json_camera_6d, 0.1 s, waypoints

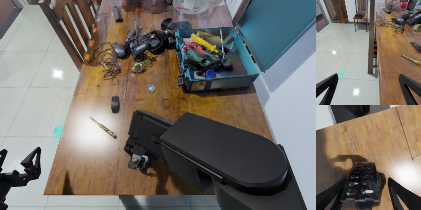R -54 186 576, -12 80 58, -96 -25 15, 68. L -413 142 491, -5 -64 76, 100 -7 2, 99. Base. Camera 611, 0 -49 -87
{"right": {"position": [-0.054, 0.186, 0.576], "rotation": [-0.266, 0.540, -0.799, -0.956, -0.254, 0.146], "gripper": 0.068}, "left": {"position": [-0.413, 0.142, 0.491], "rotation": [-0.040, -0.764, -0.644, 0.998, -0.066, 0.016], "gripper": 0.099}, "base": [0.000, 0.000, 0.000]}

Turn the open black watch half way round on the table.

{"right": {"position": [-0.055, 0.186, 0.575], "rotation": [-0.256, 0.540, -0.802, -0.960, -0.242, 0.144], "gripper": 0.029}, "left": {"position": [-0.413, 0.142, 0.491], "rotation": [-0.040, -0.763, -0.645, 0.998, -0.066, 0.016], "gripper": 0.099}, "base": [0.000, 0.000, 0.000]}
